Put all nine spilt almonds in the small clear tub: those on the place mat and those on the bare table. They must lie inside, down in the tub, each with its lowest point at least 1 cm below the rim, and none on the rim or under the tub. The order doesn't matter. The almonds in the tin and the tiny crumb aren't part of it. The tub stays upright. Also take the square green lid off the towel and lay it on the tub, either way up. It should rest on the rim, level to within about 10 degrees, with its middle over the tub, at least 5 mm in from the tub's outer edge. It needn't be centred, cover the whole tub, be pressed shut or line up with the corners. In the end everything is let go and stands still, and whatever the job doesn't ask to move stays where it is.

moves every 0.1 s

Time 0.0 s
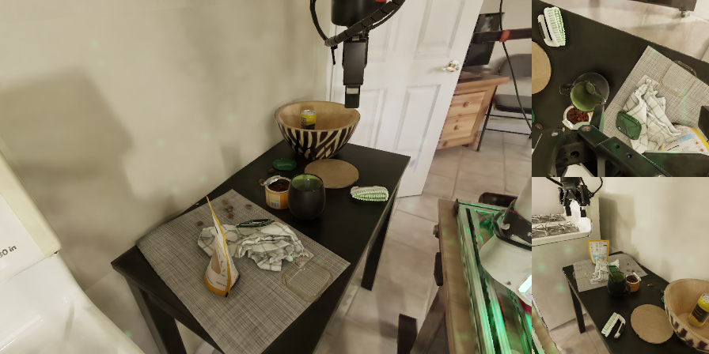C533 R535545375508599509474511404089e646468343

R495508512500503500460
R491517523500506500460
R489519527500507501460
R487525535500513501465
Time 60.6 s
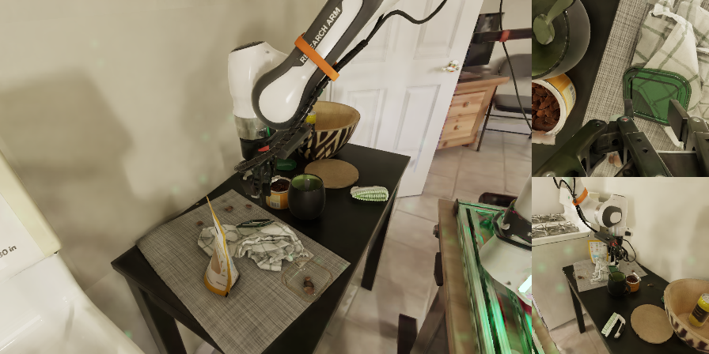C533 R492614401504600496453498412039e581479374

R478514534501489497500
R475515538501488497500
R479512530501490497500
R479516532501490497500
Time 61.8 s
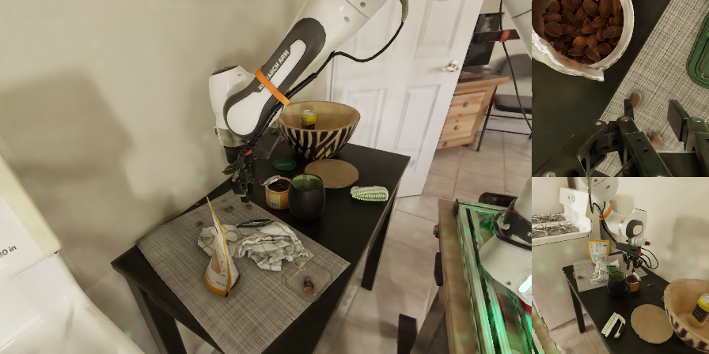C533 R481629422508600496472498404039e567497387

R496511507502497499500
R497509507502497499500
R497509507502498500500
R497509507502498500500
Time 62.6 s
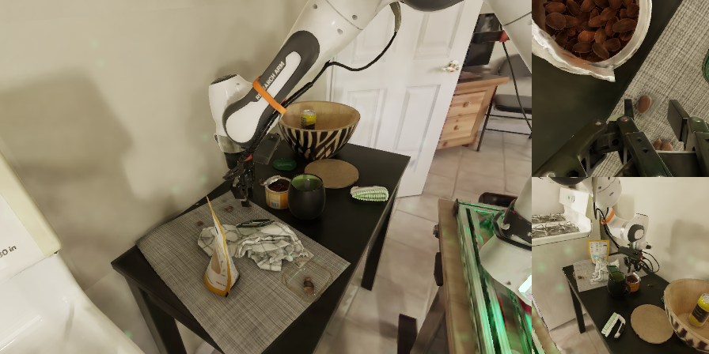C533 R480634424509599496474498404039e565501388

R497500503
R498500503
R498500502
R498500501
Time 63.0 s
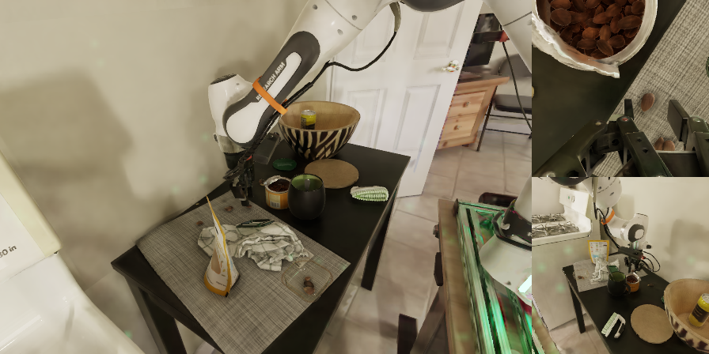C533 R480634425509600497475500403039e565501389

hold
hold
hold
hold
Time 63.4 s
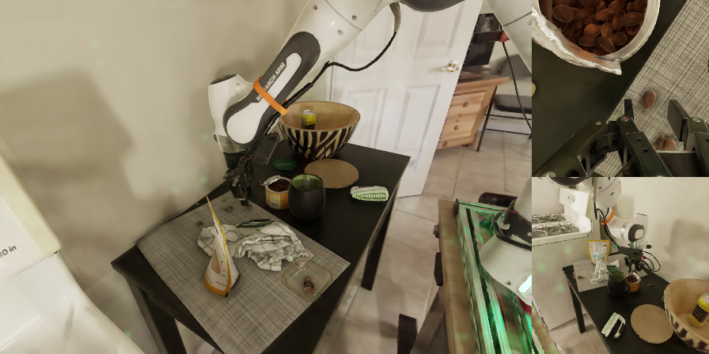C533 R480634425509600498475500403039e565501389

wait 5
R501503499
R502506499
R502507499
R502508499
R502508499
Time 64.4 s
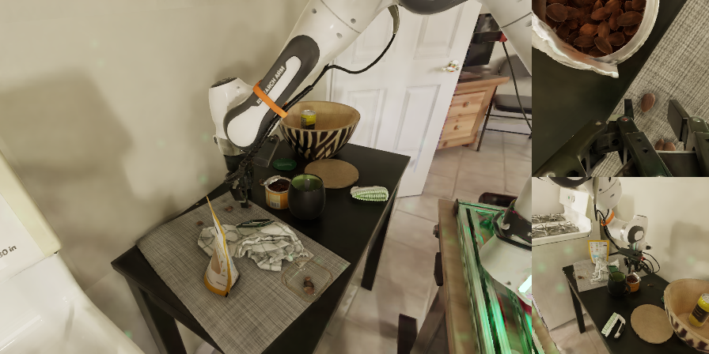C533 R480635425509600498476500403039e564502389

R502508499
R502508500
R502508500
R502508500
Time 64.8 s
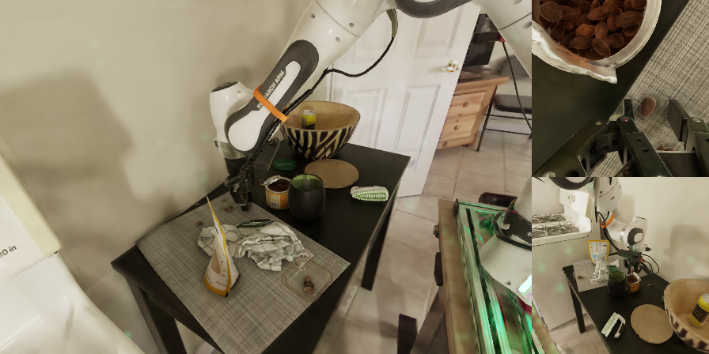C533 R480638425509600497476500403039e564503389

R501508500
R501508501
R500500500
hold
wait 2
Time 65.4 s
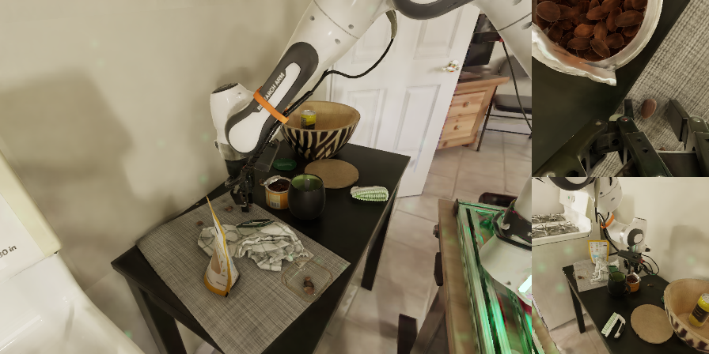C533 R480639425508600497476500403039e563503389

R500500500500500500461
R500500500500500500461
R500500500500500500465
R501501499500500500474
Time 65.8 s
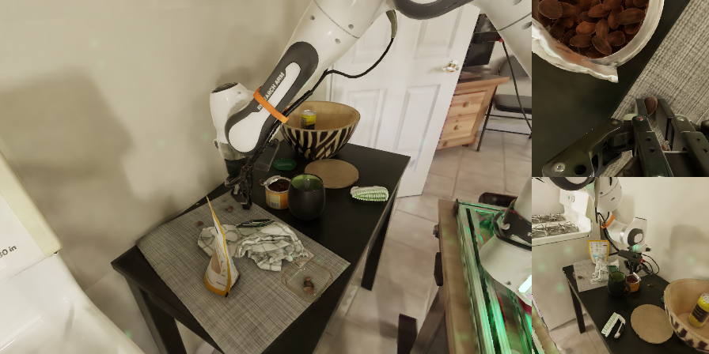C533 R480638425508600498476500403015e564503389

R501501499500500500484
R501501499500500500487
R502501499500500500487
R502501499500500500487
R501501499
R502501499
R501501499
R504481492
R506460486
R515448470
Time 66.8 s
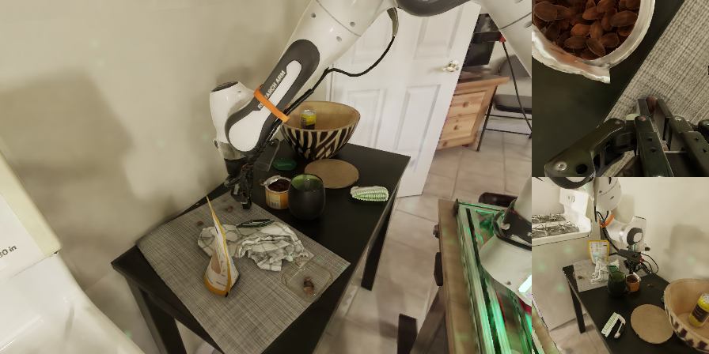C533 R480636423508600498476499403013e565501388

R523439458500499501490
R531443453
R535450452500499500490
R534458455501499501490
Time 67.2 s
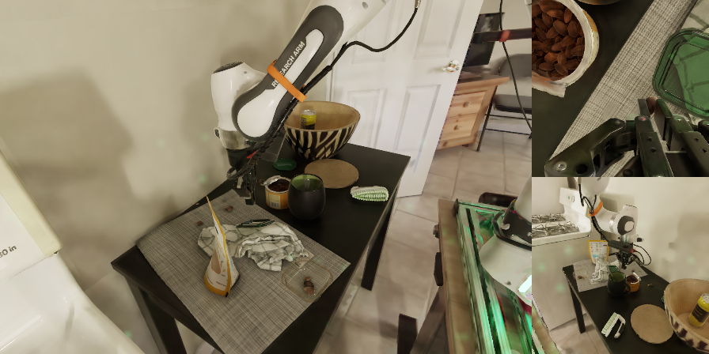C533 R485623410507600498478500402013e572489382

R526470469
R524473470
R523474469500500502490
R523472464
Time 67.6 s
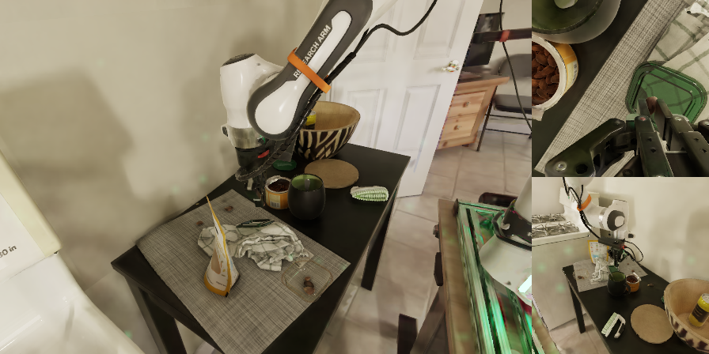C533 R491618401507600499480500402013e579482376

R517475471
R518475469499500503490
R520476466499500503490
R523477461
